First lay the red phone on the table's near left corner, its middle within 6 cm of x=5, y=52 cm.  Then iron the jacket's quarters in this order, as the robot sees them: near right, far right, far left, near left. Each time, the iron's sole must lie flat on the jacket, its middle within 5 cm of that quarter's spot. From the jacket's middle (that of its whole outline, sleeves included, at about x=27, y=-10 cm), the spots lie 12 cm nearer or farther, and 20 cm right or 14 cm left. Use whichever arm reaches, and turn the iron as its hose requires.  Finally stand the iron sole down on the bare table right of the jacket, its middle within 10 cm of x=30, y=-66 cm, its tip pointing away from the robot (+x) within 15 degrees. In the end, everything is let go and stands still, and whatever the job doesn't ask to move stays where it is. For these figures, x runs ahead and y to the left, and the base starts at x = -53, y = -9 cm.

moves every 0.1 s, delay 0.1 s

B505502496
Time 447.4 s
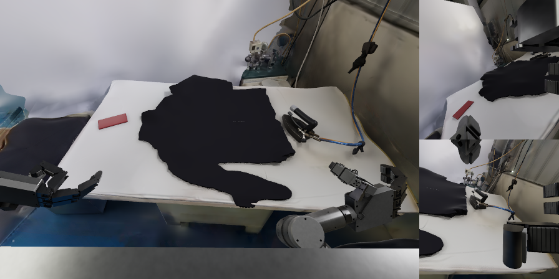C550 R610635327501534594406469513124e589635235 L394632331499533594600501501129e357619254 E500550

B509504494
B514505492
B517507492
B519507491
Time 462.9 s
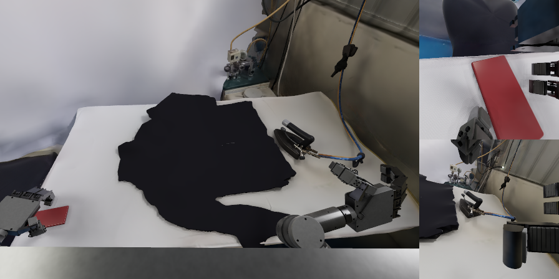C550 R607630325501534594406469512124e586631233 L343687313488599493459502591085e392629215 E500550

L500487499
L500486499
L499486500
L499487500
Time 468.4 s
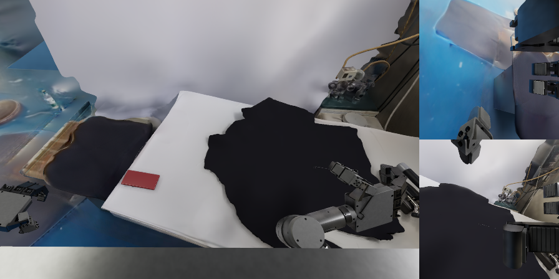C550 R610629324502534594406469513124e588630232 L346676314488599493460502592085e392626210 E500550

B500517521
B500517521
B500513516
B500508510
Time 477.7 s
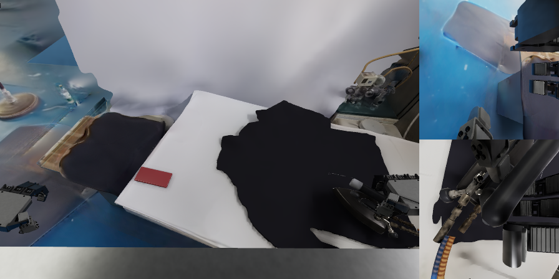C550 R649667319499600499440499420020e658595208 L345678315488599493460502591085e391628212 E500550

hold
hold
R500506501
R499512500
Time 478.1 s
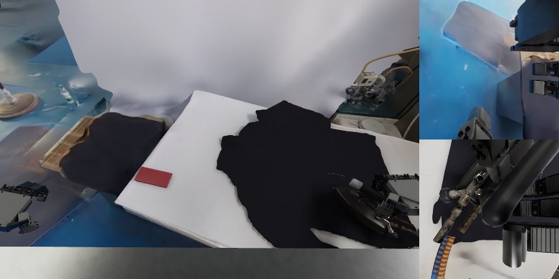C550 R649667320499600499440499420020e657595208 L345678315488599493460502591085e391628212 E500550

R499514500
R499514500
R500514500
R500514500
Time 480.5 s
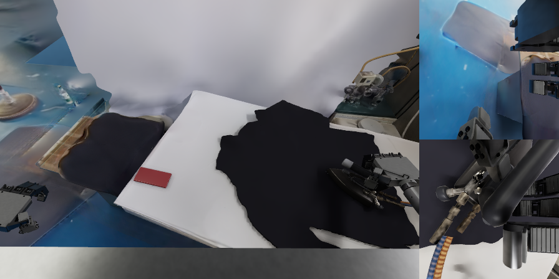C550 R657674346499600500439500421021e658604232 L345678315488599493459502591085e391628212 E500550

R504501513
R504501513
R504501513
R505501513
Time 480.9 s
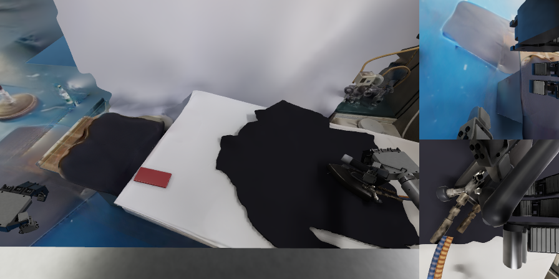C550 R659674352499600500439499421021e658605238 L345678315488599493460502591085e391628212 E500550

R505501513
R504501513
R504501513
R504501513
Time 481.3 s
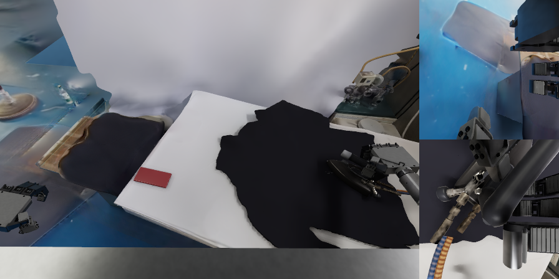C550 R661674358499600500439499421021e656606242 L345678315488599493460502591085e391628212 E500550

R505501513
R505501513
R504501513
R504501513
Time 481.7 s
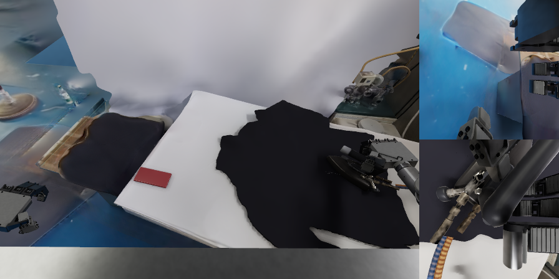C550 R663674363499600500439499421021e655607247 L345678315488599493460502591085e391628212 E500550

R504501513
R504501513
R504501513
R505501513
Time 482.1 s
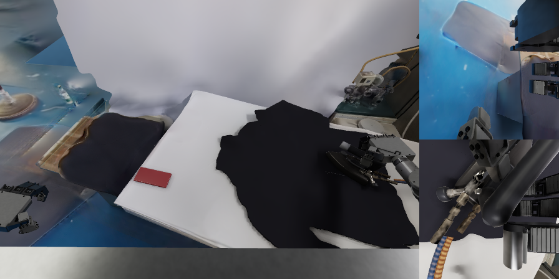C550 R665674369499600500439499421021e653608253 L345678315488599493460502591085e391628212 E500550

R503501508
R502501508
R502502512
R502501514
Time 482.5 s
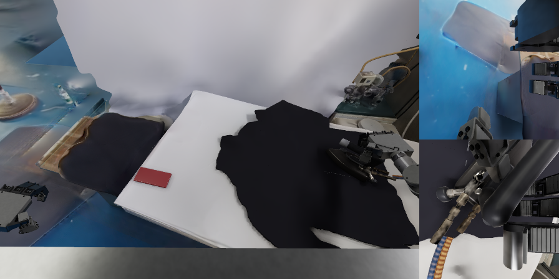C550 R666674374499600500439499421021e650608258 L345678315488599493460502591085e391628212 E500550

R502501513
R502501512500499499490
R496501510
R490501507499498499490
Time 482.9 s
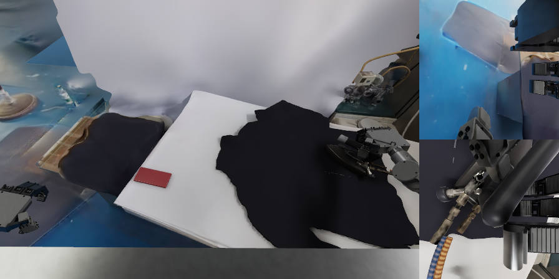C550 R666674379499600500439500421021e649607264 L345678315488599493459502591085e391628212 E500550

R487501506
R487502506
R487502506500499501490
R486501505
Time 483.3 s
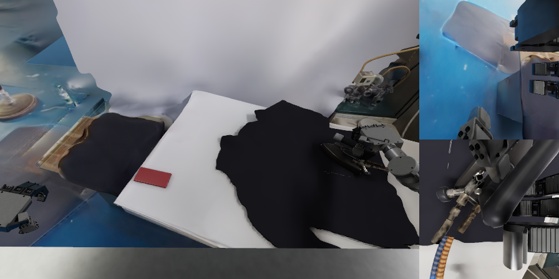C550 R662674382501600500441500419021e646608266 L345678315488599493459502591085e391628212 E500550

R486501504
R484502503500499501490
R484502503
R484502504
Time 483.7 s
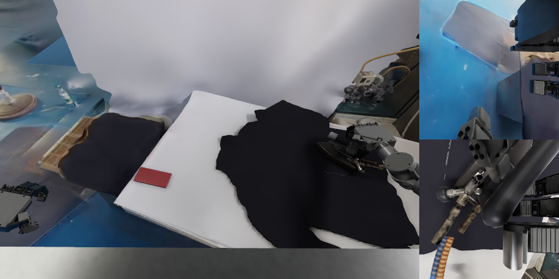C550 R657674384501600500442501419021e644609267 L345678315488599493459502591085e391628212 E500550

R484502504499499501490
R484502503
R485501503
R485501504500499501490
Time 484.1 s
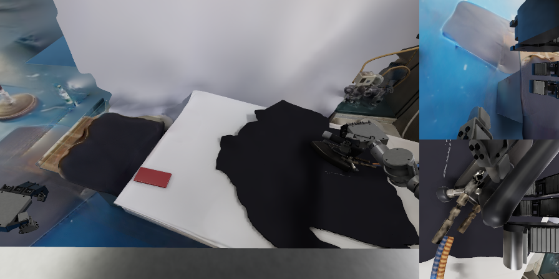C550 R651674386502600500442501418021e642610268 L345678315488599493459502591085e391628212 E500550

R485501504
R485502503
R485502503500499501490
R485501504
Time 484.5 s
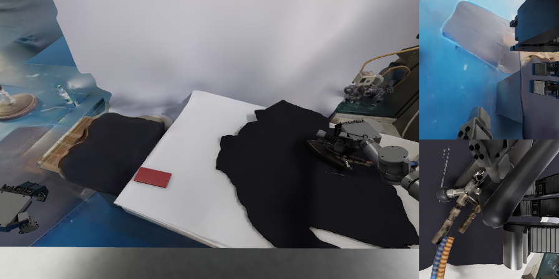C550 R646674388502600500443501418021e641610270 L345678315488599493459502591086e391628212 E500550

R484501504
R484501504499499501490
R485502503
R485502503500499501490
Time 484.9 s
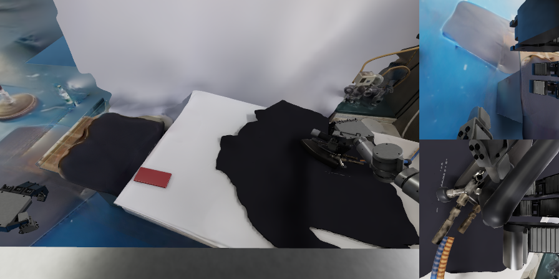C550 R640674389501600500444501417021e640610272 L345678315488599493459502591086e391628212 E500550

R485501504
R485501504500498501490
R485501504
R484502503
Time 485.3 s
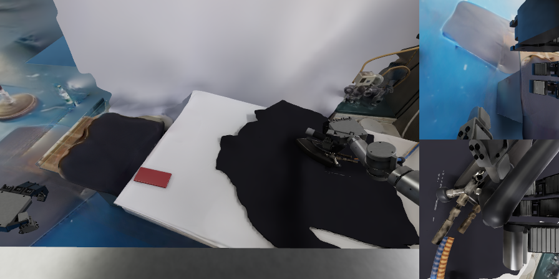C550 R634674391501600500446501416021e638610274 L345678315488599493459502591086e391628212 E500550

R484502503
R485501504
R485501504499499501490
R484502503
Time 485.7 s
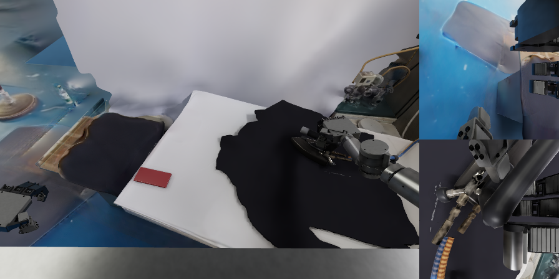C550 R629674393501600500446501416021e635610276 L345678315488599493459502591086e391628212 E500550

R485501503500499501490
R485501504
R485501504500499500490
R484501504
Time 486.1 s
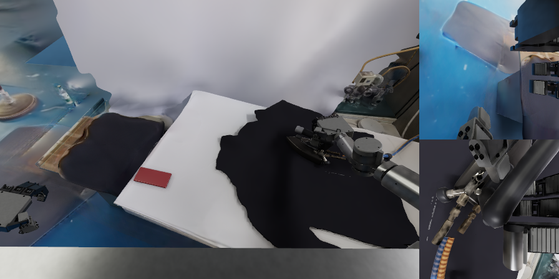C550 R623674395501600500447501415021e633610278 L345678315488599493459502591086e391628212 E500550

R484501504499498501490
R484502503
R485501503
R485501504
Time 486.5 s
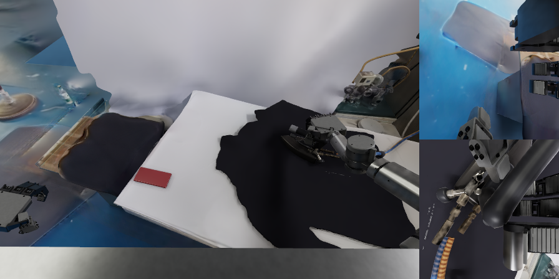C550 R617674397501600500449500414021e630610281 L345678315488599493459502591086e391628212 E500550

R485501504500499501490
R484501503
R485502503
R485501504500499500490
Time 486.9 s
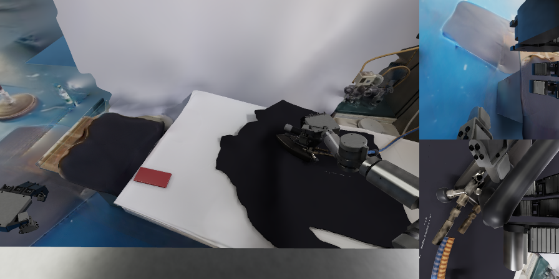C550 R612674398501600500449500414021e627610282 L345678315488599493459502591086e391628212 E500550

R484501504
R484501504500498501490
R484501503
R485501503
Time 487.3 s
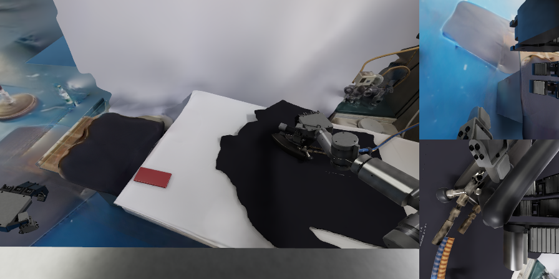C550 R606674400501600500451501413021e622610285 L345678315488599493459502591086e391628212 E500550

R485502504
R485501504499499500490
R484501503
R484501503
